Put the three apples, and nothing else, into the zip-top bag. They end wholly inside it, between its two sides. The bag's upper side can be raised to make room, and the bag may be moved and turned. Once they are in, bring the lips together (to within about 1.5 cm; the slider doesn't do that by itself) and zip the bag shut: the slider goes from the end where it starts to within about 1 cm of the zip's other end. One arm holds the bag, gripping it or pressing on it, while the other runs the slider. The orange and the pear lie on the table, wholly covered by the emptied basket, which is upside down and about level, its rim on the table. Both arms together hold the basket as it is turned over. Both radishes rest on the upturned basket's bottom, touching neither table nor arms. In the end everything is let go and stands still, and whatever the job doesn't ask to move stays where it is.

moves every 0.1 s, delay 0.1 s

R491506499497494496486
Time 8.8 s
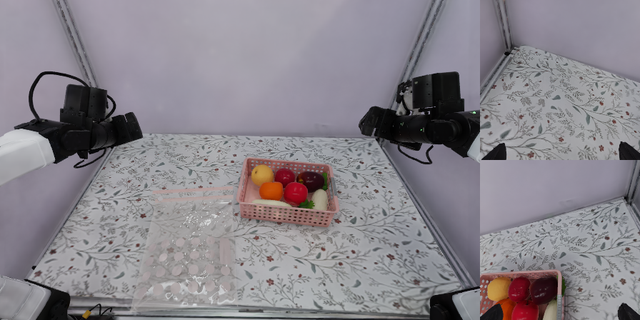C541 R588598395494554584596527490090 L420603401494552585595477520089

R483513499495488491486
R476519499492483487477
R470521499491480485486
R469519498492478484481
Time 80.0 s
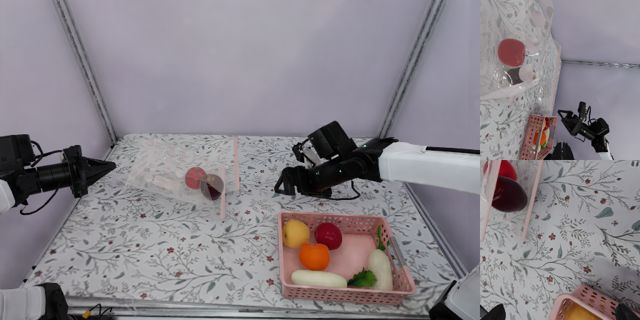C541 R535634372453580538588539526086 L422611376576525560518403518000

R546512468492516486500
R547512469493516486500
R547514469493516486500
R538512475494513489500
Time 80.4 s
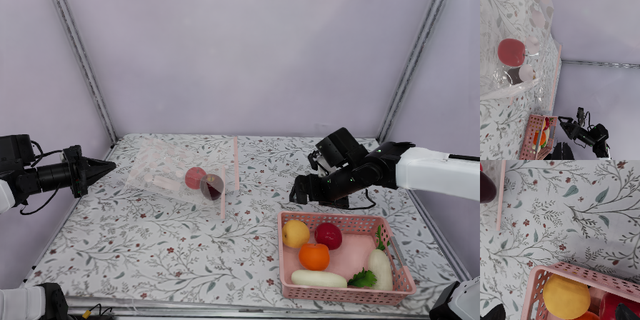C541 R545636364467586539595530513086 L422611376576525560518403518000

R534510479495511490500
R530510481495510491500
R529510480495509491500
R527508481496508492500
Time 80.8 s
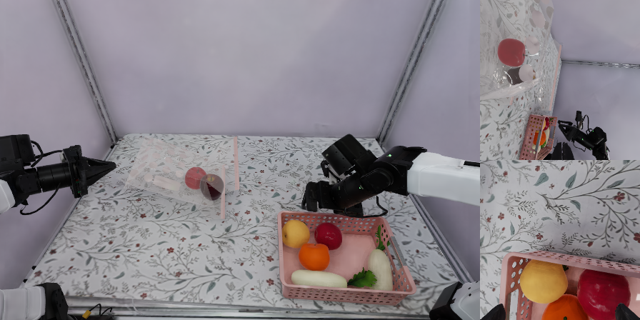C541 R552637361476589539597524504086 L422611376576525560518403518000

R524507483497507493500
R522507485497507493500
R521507486497506493500
R520507486497506494500
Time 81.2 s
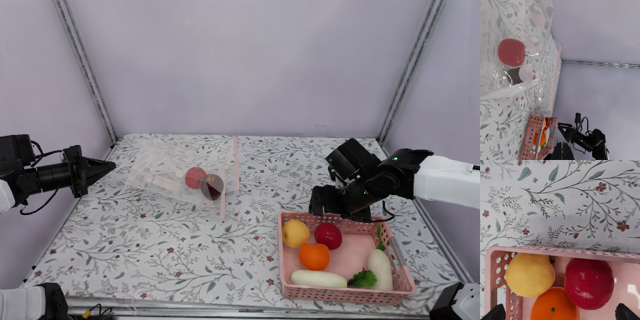C541 R555638358481590538598520499086 L422611376576525560518403518000

R520507486497505494500
R519505486497505494500
R516504488498504495500
R514505490498503496500
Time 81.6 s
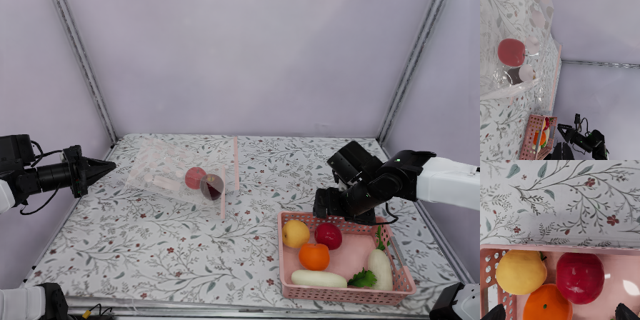C541 R558639357485591538598518496086 L422611376576525560518403518000

R512504491498503496500
R511504492498502496500
R511504492498502496500
R510504492498502497500
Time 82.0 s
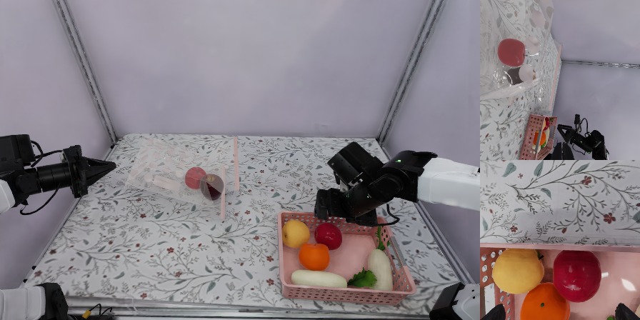C541 R559639356486592538598517496086 L422611376576525560518403518000

R509503493499502497500
R507502495
R504501497
R501501499
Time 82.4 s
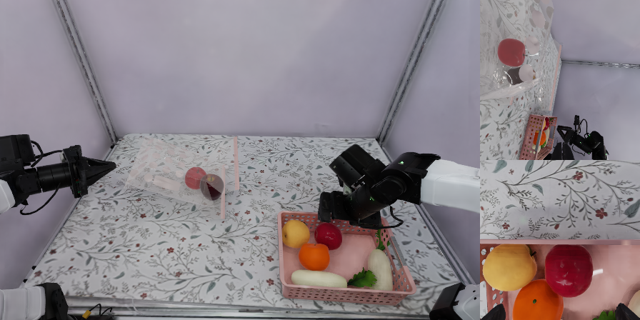C541 R561639354489592537599514494086 L422611376576525560518403518000

hold
hold
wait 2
R489500508498499505495
R478499515497499510495
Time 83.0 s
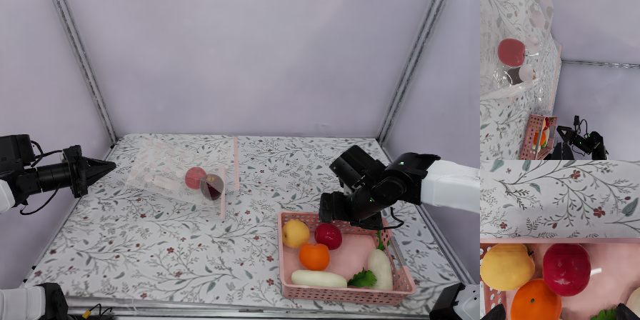C541 R561640354489593536599514494083 L422611376576525560518403518000

R467498521496499514490
R457494527497498518490
R453489531498499521490
R452487532499499522490
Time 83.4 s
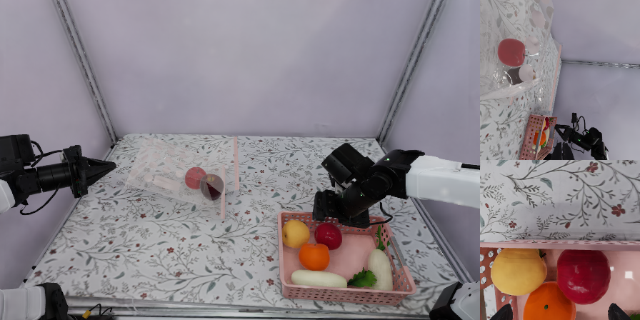C541 R554642358481593531597522494071 L422611376576525560518403518000

R450487534498498524490
R448487536498498525490
R447487538497497526490
R447487539498496527490
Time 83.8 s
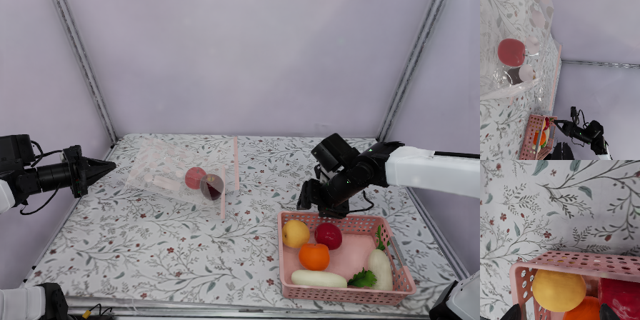C541 R542642365466590527593537492057 L422611376576525560518403518000

R454486534499496524490
R454485535499495525490
R453484536499494526490
R455483536499494525490
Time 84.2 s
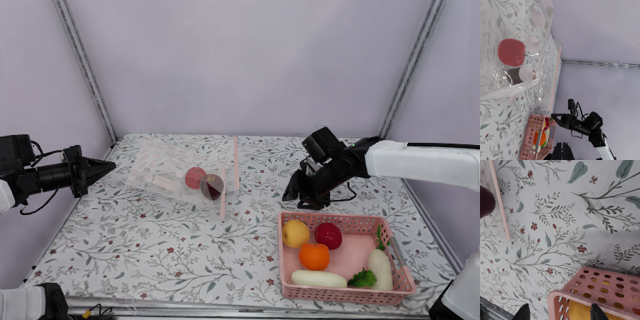C541 R530642375449583522584554491041 L422611376576525560518403518000

R455484537499493527490
R455483538499492528490
R461481534500493525490
R462483536500491527490
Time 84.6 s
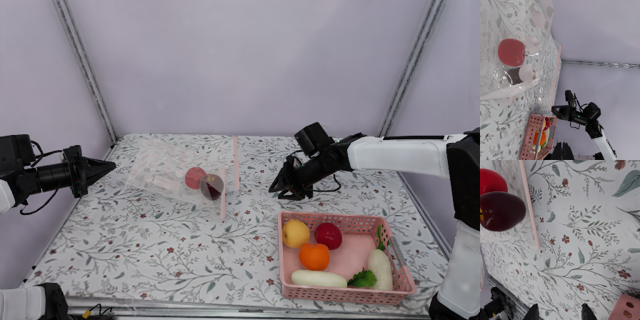C541 R521643383435574517574566491028 L422611376576525560518403518000

R462484536500489529490
R462489540500487532490
R465496540500485533490
R469502534501484533492
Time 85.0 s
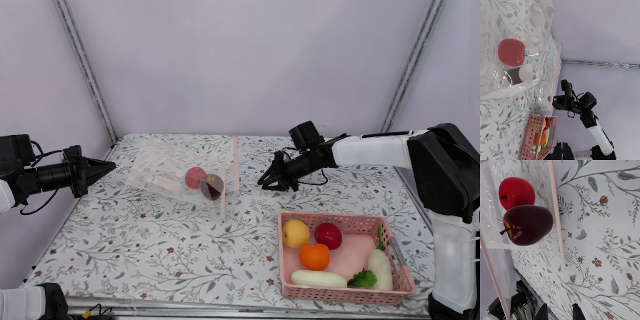C541 R513646392421560509559580491014 L422611376576525560518403518000

R471503530502484532493
R469501522504486529495
R469496516505488525495
R472491511506490521500
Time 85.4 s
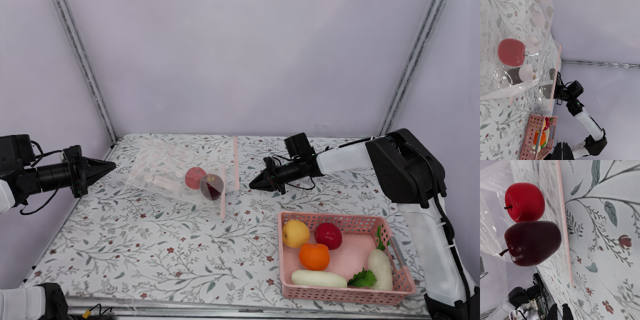C541 R506656399409542500542590491000 L422611376576525560518403518000

R475486509507492518500
R478485506507493515500
R479487502507494513500
R481490500506494511500
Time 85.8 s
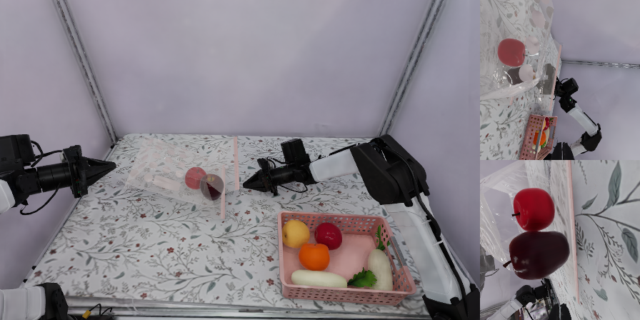C541 R501657402406533500533594493000 L422611376576525560518403518000

R484491501505495509500
R486492502505495508500
R487492502505495508500
R487493502505495508500
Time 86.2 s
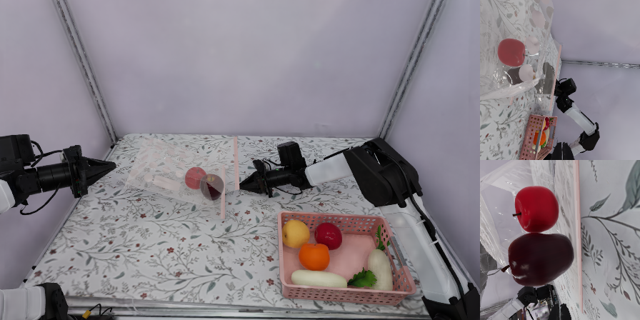C541 R497658402405530499530595494000 L422611376576525560518403518000

R489493501505495507500
R491492500504495506500
R493490500505495506500
R494488501505496506500
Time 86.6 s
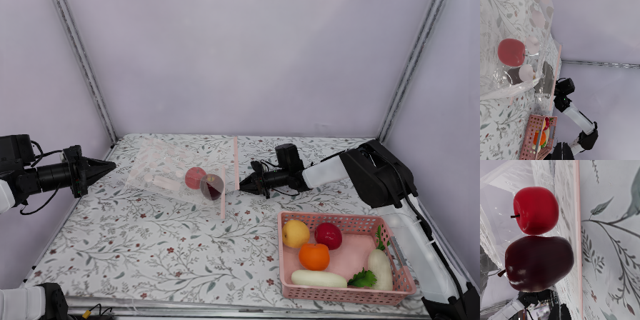C541 R496659402404529499529595493000 L422611376576525560518403518000

R495489501505496506500
R495490500505495505500
R496492500504496504500
R497495499503497503500
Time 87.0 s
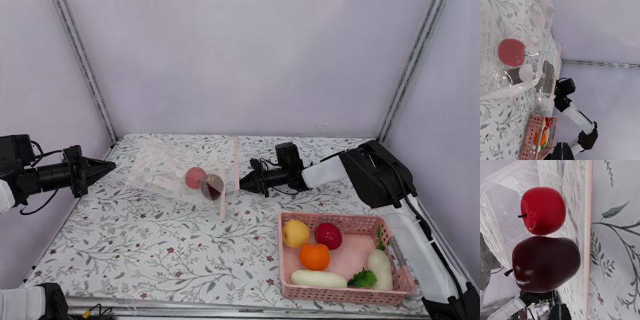C541 R495656402403525498525597497000 L422611376576525560518403518000

R499498498502498502500
hold
hold
R501502500
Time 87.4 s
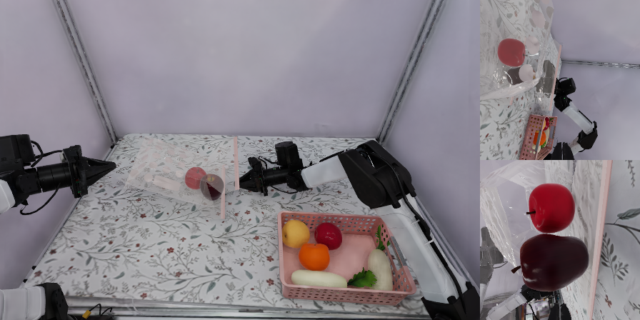C541 R495656402403523497523597499000 L422611376576525560518403518000

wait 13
R491502497
R482504494
R474504492
R469503492
R471497498500502498500
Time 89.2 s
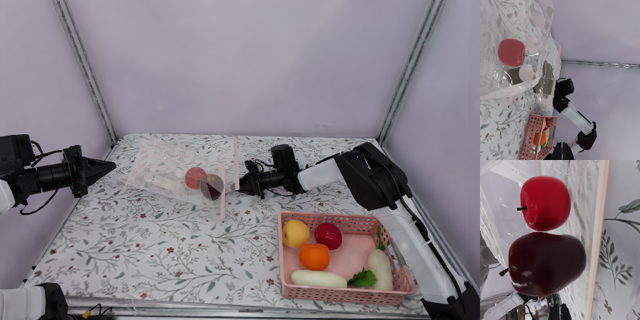C541 R488659398403526495526597499000 L422611376576525560518403518000

R475492504501503497500
R479490509501505495500
R481492509500505494500
R481498507500505492500
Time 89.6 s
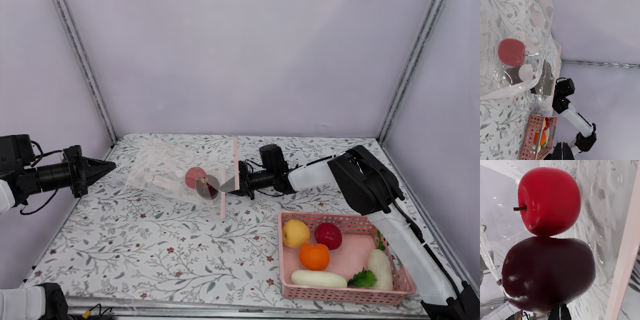C541 R482656399404528497528596500000 L422611376576525560518403518000

R481502505499504492500
R481505504499505491500
R482505504499506491500
R482505505499507491500
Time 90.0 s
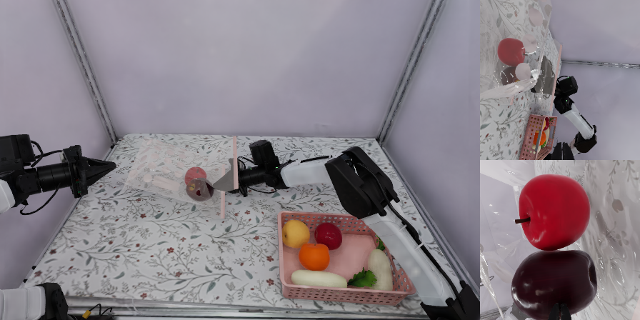C541 R476657400406535500535594498000 L422611376576525560518403518000

R482503506500507491500
R481502506500507491500
R482503506499508491500
R482505505499508491500
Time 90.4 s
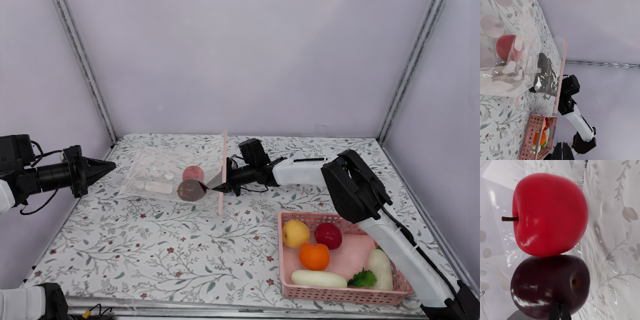C541 R471657401409542505542591496000 L422611376576525560518403518000

R482505505499508492500
R482505506498509492500
R482504506498510493500
R494499506497508494500
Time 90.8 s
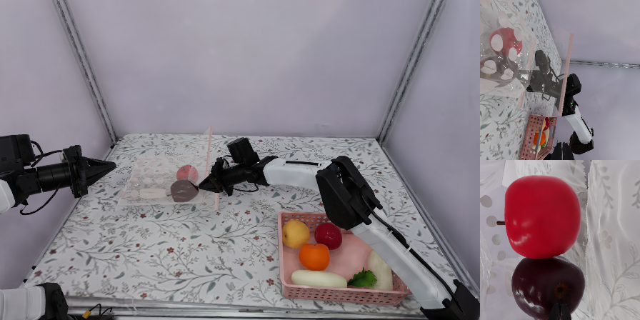C541 R465658402413548510548588495000 L422611376576525560518403518000

R506495505497507496500
R520489506497504498500
R525482507499503501500
R525469507501502503500
